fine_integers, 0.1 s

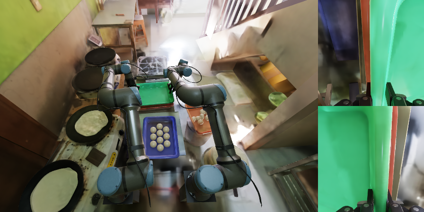R 787 -128 98, -29 31 -91, 8 -93 -35, 17. L 754 212 98, -45 -22 -87, 9 -98 20, 22. Camera -122 0 1053, 62 -1 -79, -2 -100 -1
78691,-12792,9806,-27703,-1907,3921,1731,75355,21171,9790,28397,565,-6932,2202

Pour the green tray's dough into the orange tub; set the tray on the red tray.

78752,-12593,9543,-27718,-1930,3893,2,75362,21158,9418,28397,566,-6957,2
